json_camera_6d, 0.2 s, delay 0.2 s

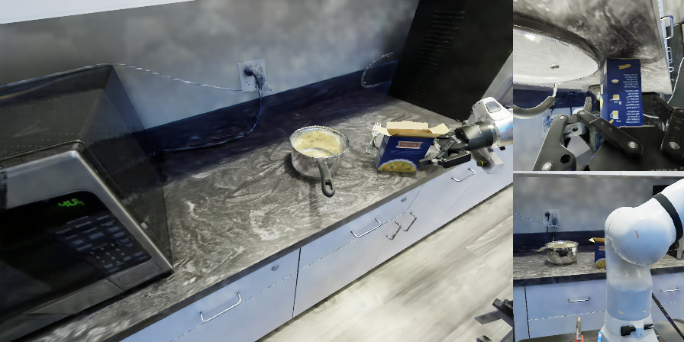R 467 -50 619, -84 30 45, -16 67 -73, 87. Camera 469, -8 -74 -66
{"arm": {"position": [0.467, -0.050, 0.619], "rotation": [0.518, 0.682, 0.515, -0.156, 0.668, -0.728], "gripper": 0.087}}

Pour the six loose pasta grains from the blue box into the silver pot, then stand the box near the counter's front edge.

{"arm": {"position": [0.467, -0.050, 0.618], "rotation": [0.517, 0.684, 0.515, -0.155, 0.667, -0.729], "gripper": 0.084}}
